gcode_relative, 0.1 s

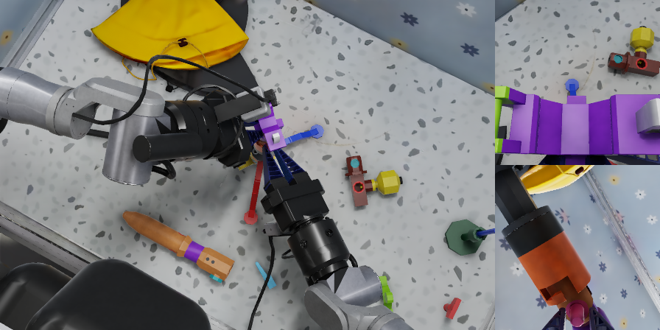R 418 -21 195, 56 80 -21, -64 58 50, 18. L 429 4 273, 52 -47 -71, -68 -73 -1, 14. Camera 191 -101 1317, 16 9 -98, 48 -87 0

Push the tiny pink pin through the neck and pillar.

T1 G91 G1 X0.3 Y0.7 Z0.4 A0.0 B0.0 C0.0 S23.4
T2 G91 G1 X0.0 Y0.0 Z0.0 A0.0 B0.0 C0.0 S0.0
